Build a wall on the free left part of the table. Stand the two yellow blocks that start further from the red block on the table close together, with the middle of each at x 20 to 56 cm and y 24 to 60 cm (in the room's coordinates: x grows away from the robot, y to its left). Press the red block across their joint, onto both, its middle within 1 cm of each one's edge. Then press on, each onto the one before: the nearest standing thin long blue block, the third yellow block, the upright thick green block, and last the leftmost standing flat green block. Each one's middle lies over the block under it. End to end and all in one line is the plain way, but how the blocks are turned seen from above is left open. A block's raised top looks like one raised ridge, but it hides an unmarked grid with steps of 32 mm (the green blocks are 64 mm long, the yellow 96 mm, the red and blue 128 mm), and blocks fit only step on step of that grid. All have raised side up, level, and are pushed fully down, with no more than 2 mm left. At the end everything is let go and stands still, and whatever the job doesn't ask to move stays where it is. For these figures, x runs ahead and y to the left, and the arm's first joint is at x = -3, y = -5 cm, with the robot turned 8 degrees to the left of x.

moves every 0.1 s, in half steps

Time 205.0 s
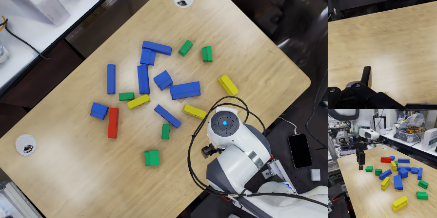C586 R553778238515597479416501445088e622668173

R502504511500500500473
R505508521502500500473
R512518551504498503476
R522526578506498503485
R534538617507496505494
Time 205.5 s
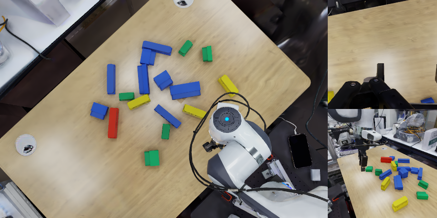C586 R554780244513597481416501445060e620668176

R540546644511494508500
R543552665513492510500
R544556673515490510500
R543558677517490511500
R543558679517490511500
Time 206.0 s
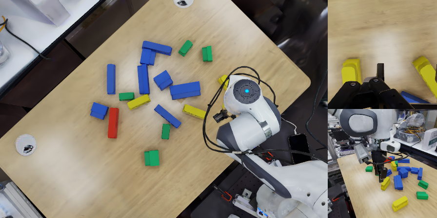C586 R562790272505599491418499443061e613668187

R538562670515490508500
R535566661513490506500
R526578632511492506500
R516588606507494505500
R505586572505494505500
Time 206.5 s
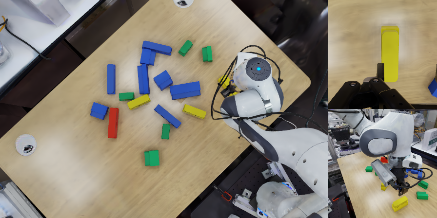C586 R569803295501600499420501440061e604671203

R501580547
R497560530
R495540521
R495520517
R494504515
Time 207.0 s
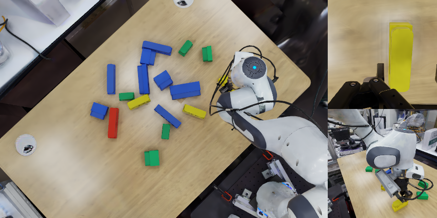C586 R570814298502600500421501439061e598675211

R494498513
R494496513
R494496511
R494496509
R496498510
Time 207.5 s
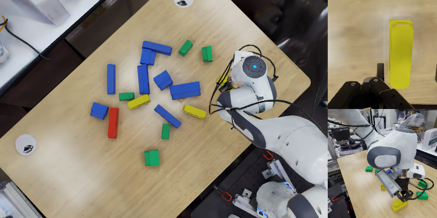C586 R569813299500600500421500438061e598675211

R499500506
R499502504
hold
hold
hold
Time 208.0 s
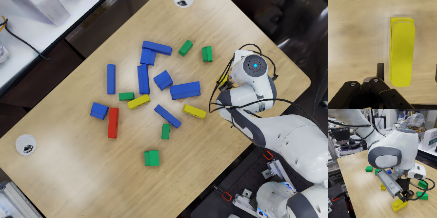C586 R569814300500600500421500438061e598676212

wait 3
R504510501
R506520501
R510546502
R510570500500502500500
R509582497
R507586495
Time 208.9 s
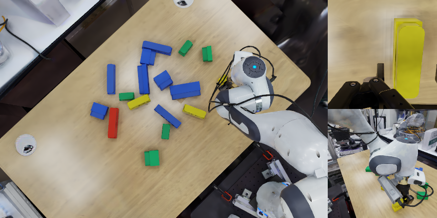C586 R570822301499600500421500439061e595678217

R505574493
R503562492
R503542494
R501526496
R500512498
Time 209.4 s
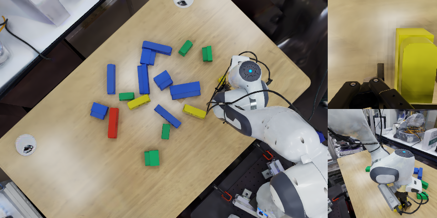C586 R571833300500600500421500439061e591683223

hold
hold
hold
hold
R500498500500500500460
R500498500500500500460
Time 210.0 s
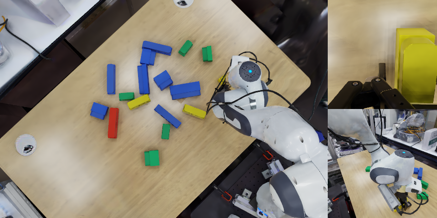C586 R571833300500600500421500439053e591683223

R500498500500500500460
R500498500500500500460
R500498498498500500462
R500498498498500500469
R500498498498500500469
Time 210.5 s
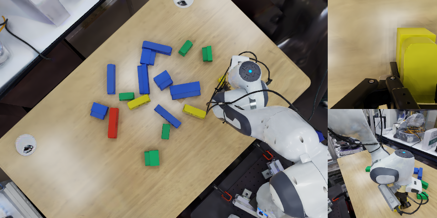C586 R570833300500600500421500439032e591683223

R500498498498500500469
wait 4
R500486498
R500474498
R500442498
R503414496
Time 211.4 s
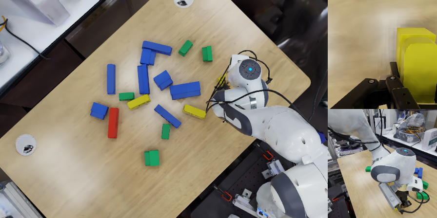C586 R570830300499600499421499439032e592682221

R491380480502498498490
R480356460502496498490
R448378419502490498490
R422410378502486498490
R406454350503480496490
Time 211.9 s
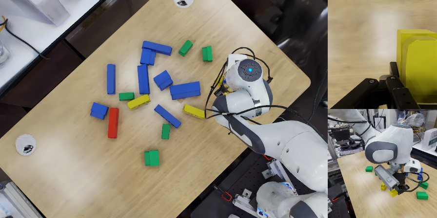C586 R561810293498600499426498433032e599674207

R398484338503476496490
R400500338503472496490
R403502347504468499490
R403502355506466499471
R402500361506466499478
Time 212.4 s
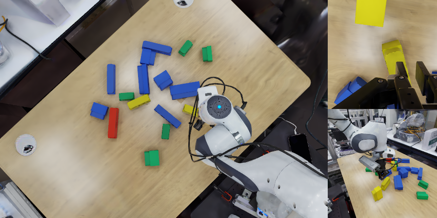C586 R539809264500600496442497418014e600670197

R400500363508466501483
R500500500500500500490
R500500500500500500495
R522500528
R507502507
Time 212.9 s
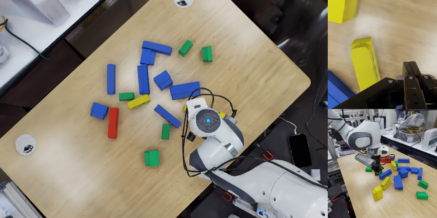C586 R534809256500600496448497414001e600670194

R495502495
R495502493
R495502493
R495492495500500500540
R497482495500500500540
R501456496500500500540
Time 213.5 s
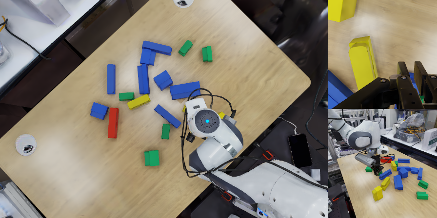C586 R533808256501600496449497414017e601670193

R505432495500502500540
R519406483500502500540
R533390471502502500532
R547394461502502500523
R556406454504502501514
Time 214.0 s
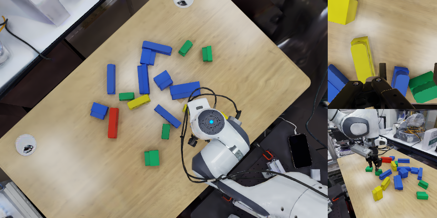C586 R535793252501600494450495414059e610668185

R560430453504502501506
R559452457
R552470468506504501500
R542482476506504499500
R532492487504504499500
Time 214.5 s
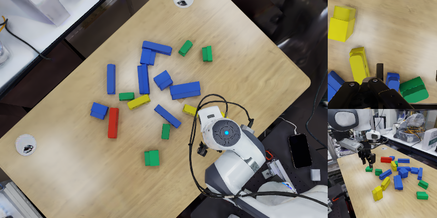C586 R541785246500600494450495413062e621668175

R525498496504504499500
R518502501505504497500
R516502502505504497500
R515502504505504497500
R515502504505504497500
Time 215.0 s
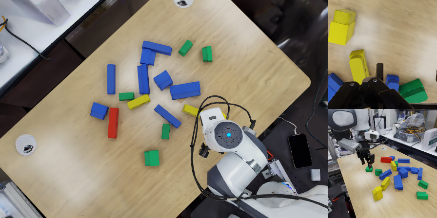C586 R543784245500600495450495413062e623668174

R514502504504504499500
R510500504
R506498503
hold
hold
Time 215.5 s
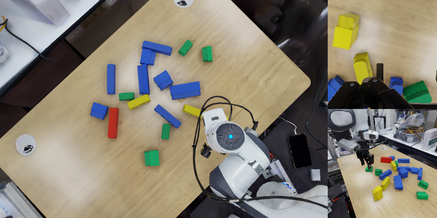C586 R544784245501600496449497414062e624669173

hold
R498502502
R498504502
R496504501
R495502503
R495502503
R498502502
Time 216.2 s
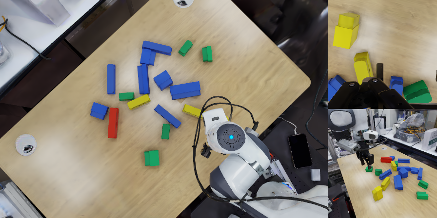C586 R544784245500600496449497414062e624669173

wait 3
R505506509500502500500
R512510516502502502500
R529524535507510507500
R544534552512514512500
R564550569519522519500
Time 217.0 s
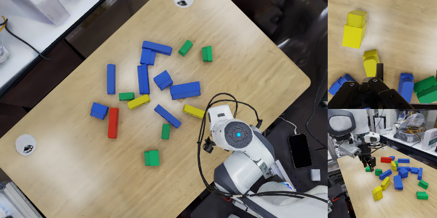C586 R547787251496600501444498417062e625669173

R577558579525528524500
R574566570525526524500
R568568559523524524500
R549568538516514517500
R532566525509508509500
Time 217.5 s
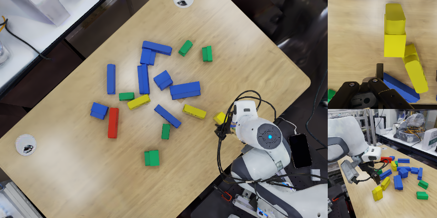C586 R559798263483597516431500427062e625669174

R518554515503502505500
R506542511
R499526508
R495514505
R495506503
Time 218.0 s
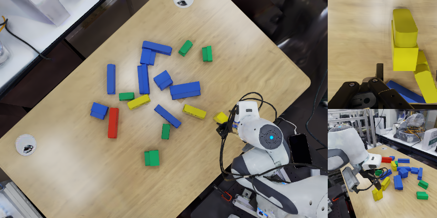C586 R561805264482597518429500429062e621668180

R495502503
R497500504
R497500506
R497500506
R497500504
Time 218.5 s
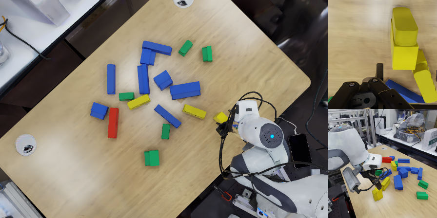C586 R561805265481597518431500428062e620668181

hold
hold
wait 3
R500510498
R502520500
R502540500504500503500
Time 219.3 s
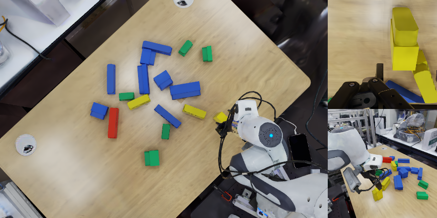C586 R561806265481597518430499428062e619668183

R502558502506500503500
R504568501506500503500
R507570497506500503500
R508560499
R506550499e469514568
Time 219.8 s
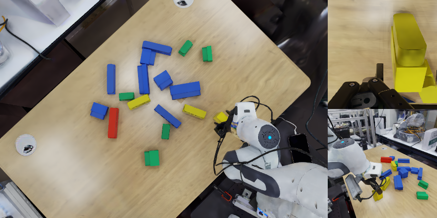C586 R561816265478596520430499429062e613669195

R504536501e479512553
R502526502e489510545
R500516502
R498508502
hold
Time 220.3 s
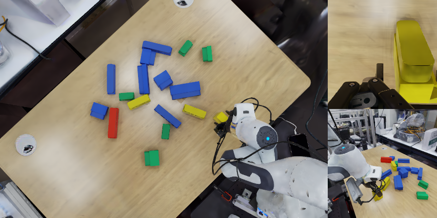C586 R561821265479596521430500429062e610670201

hold
hold
hold
hold
hold
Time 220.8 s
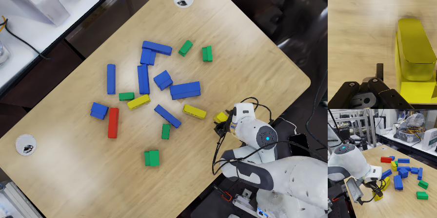C586 R561820266479595521431500428062e610670201

R499500496
R499502494
R499502494
R499502494
R499500494
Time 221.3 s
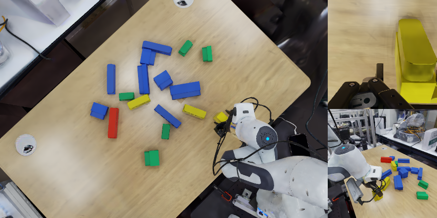C586 R561821266479595521431501428062e610670201

R499500496
hold
hold
hold
hold
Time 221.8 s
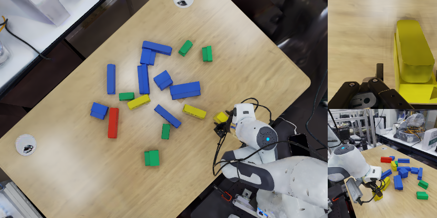C586 R561821265478595521430500428062e610670201

hold
hold
hold
hold
R502500500502500500460
R502500500502500500460
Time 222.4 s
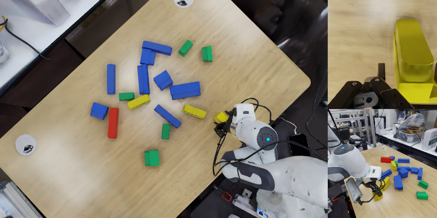C586 R561820265478595521430500428054e611670201

R500500500500500500460
R500500500500500500460
R500500500500500500461
R500500500500500500469
R500500500500500500469
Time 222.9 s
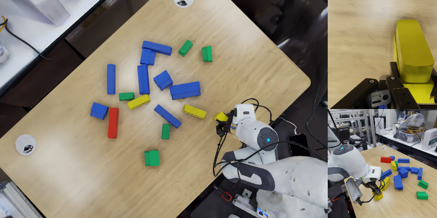C586 R561820265478595522430500428032e611670201

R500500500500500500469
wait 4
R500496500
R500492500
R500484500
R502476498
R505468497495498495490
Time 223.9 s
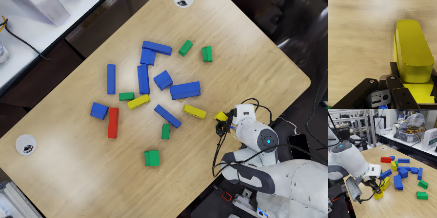C586 R560818266478595524430501428032e611669198

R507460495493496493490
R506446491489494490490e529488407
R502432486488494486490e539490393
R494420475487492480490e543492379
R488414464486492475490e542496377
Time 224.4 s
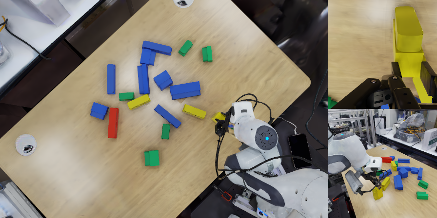C586 R558810265480596521433502426028e614668187

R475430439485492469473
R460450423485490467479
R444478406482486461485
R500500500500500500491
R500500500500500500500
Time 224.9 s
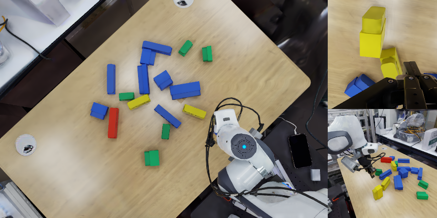C586 R550799256491598516439507421000e617668173

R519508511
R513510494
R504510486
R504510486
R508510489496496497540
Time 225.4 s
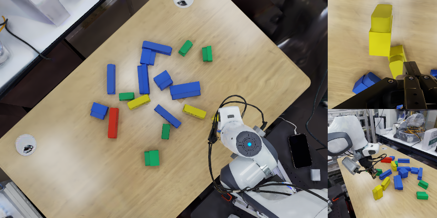C586 R551799258490598517438507422002e618668173

R509510491496496497540
R515510496496498499540
R522510503496498499540
R530510513496500501540
R537512520495500503533
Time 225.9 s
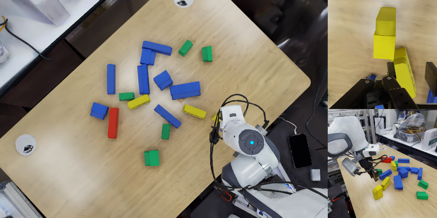C586 R554799260490598516438507422043e618668174

R541524523495502505524
R541536523495502507515
R530554515493502509507
R519570507493502509500
R506582501493502507500
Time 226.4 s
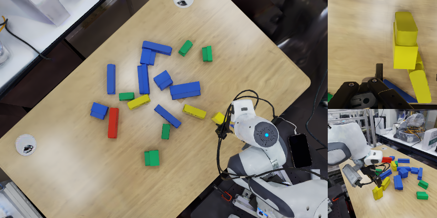C586 R560804264485598516435502424063e618668178

R499588496493500505500
R497590495494500501500
R499588496
R500582498
R502574500
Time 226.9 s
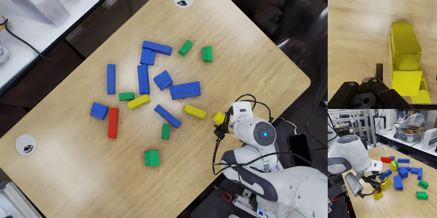C586 R560816262482597514435499424063e610668190

R502558502
R499546506
R499532508
R498522510
R499516508
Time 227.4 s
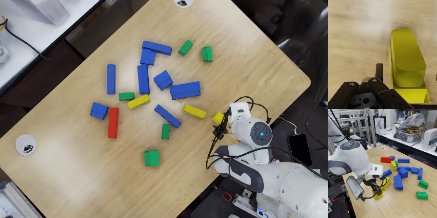C586 R560821262483598514435499424063e604670195

R501514506
R501514504
R501514504
R499514504
R499510504
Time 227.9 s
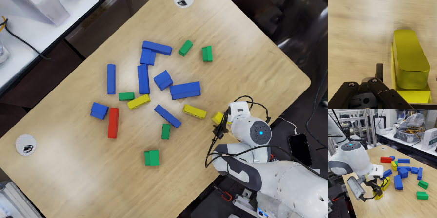C586 R560822263483598513435499424063e602670196

R500508502
hold
hold
hold
R500496498
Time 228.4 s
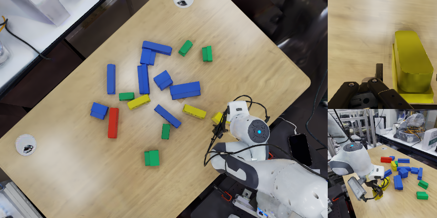C586 R560823263484598513435500424063e601670197

R500496498
R500496498
R500496498
R500496498
R500496498
R500496498
R500496498
R500496498
R500496498
hold
R503500496
R503500496
R503502496
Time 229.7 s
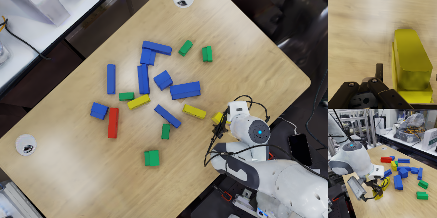C586 R560823263484598513435500424063e601670197

hold
hold
hold
hold
R497496506500500500490
R494494509500500500490
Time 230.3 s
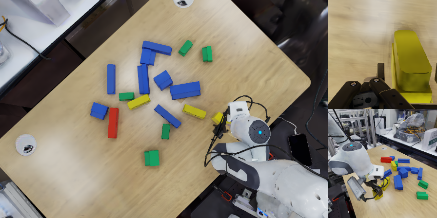C586 R560823263484598513436500423056e601670196

R494494509500500500460
R497496508500502500460
R497498506498502500460
R497500504498502500460
R497500504498502500469
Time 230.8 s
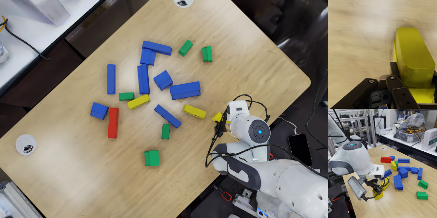C586 R560822264484598514437500423032e602670196

R498500502498502502469
R498500502498502502469
hold
R496500501
R496500501
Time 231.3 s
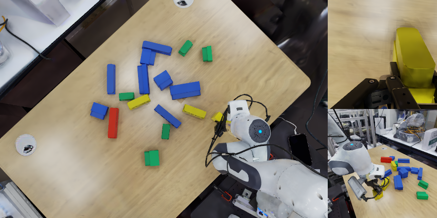C586 R560822264484598514436500423032e602670196

hold
R498494500
R500490500
R500482498
R500474498
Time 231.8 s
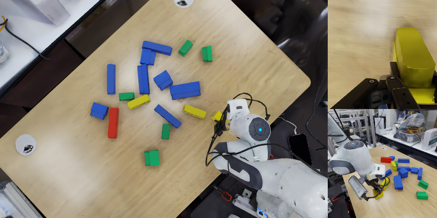C586 R559821265483598513436499423032e603670196

R501472496
R501472492
R502480488
R502490484
R501496484
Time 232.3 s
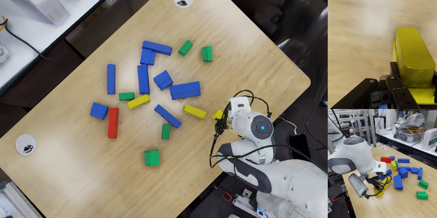C586 R559817266483598513436499423032e607669194

R501500484
R500500486
R502500486
R502500488
R501498492
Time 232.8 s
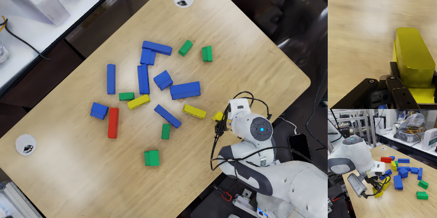C586 R560817264483598512436499423032e608669193

hold
hold
hold
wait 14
R500496502
R500490502
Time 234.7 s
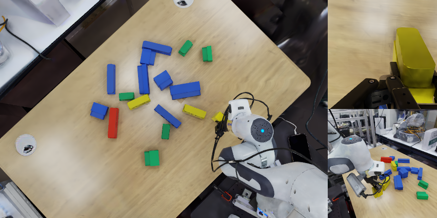C586 R560817264483598513436499423032e609669192

R498476500499500496490
R496462497499500494490
R485448481495498491490
R477438466492496489490
R460444443489492482490
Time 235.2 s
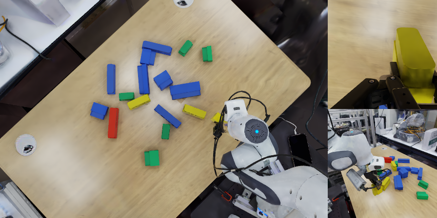C586 R557812262488599512438502422032e611668187

R449454427488490476490
R435470411485486467490
R426484401484484461490
R421492396483482455490
R414496393480480450490
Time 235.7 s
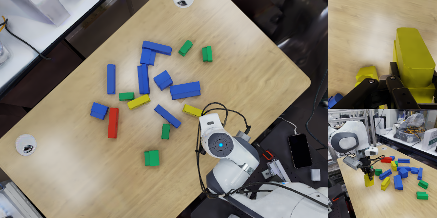C586 R545807245508600504448507415032e609668182

R409502395478478446490
R407506396477478444490
R404510400475478441490
R402512400475476441490
R401514399475476439490
